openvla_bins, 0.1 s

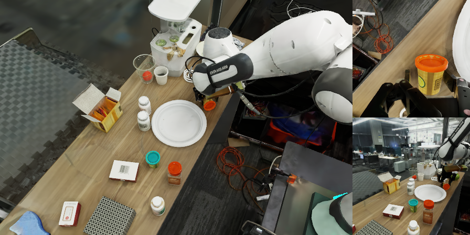R 136 -69 1040, 2 55 83, -96 24 -13, 55. Camera 851, 0 -56 -83

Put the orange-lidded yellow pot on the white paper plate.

128 128 128 128 128 128 160
